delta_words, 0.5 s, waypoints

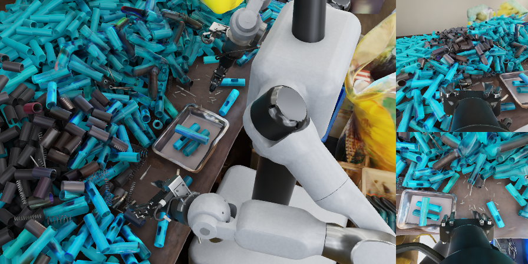R 58 1099 1084, -28 96 7, 38 5 92, 50. L -153 1061 633, -62 58 53, 65 -2 76, 88. Camera 1217, 0 78 63, 100 0 0

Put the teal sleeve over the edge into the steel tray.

R left 67 down 22 near 159 tipnear 4 cw 5 tipright 15
